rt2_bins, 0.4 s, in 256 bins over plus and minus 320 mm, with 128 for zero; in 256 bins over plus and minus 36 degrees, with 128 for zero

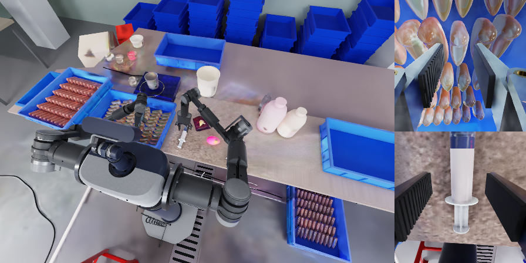R 463 -31 83, -1 9 -100, -1 -100 -9, 51. L 395 287 95, -8 33 -94, -100 -5 7, 29. Camera -135 -289 1122, 50 13 -85, 26 -96 1

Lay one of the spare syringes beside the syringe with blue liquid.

0 128 128 128 128 127 128 77 128 128 128 128 128 128 156
